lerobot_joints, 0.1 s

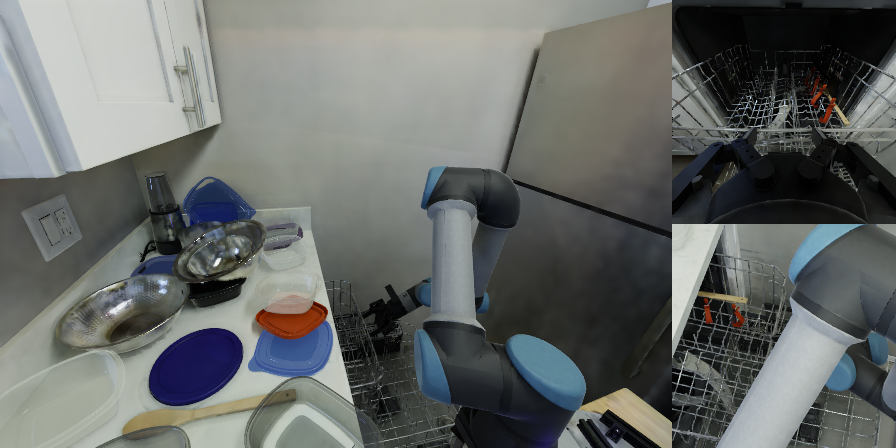R joints -204 -36 118 -138 -38 229, 494 144 -237, 0 86 -50, 100 0 0, 85. Camera -245 415 540, 89 -17 -42, -19 -98 1
{"j1.pos": -203.7, "j2.pos": -36.1, "j3.pos": 118.1, "j4.pos": -137.6, "j5.pos": -37.7, "j6.pos": 228.8, "grip.pos": 100}

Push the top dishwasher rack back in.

{"j1.pos": -201.0, "j2.pos": -35.5, "j3.pos": 118.9, "j4.pos": -141.7, "j5.pos": -36.2, "j6.pos": 232.4, "grip.pos": 100}
